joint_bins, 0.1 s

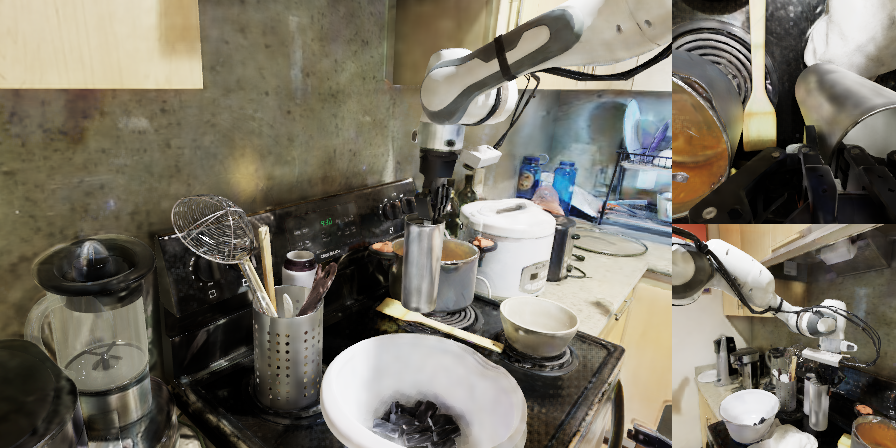R joints 1 18 -13 -100 7 118 -22, 629 -108 266, -1 0 -100, -13 99 0, 6. Camera 196 681 558, 63 -71 -31, -74 -67 3

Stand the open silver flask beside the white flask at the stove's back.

128 132 129 133 128 127 130 0
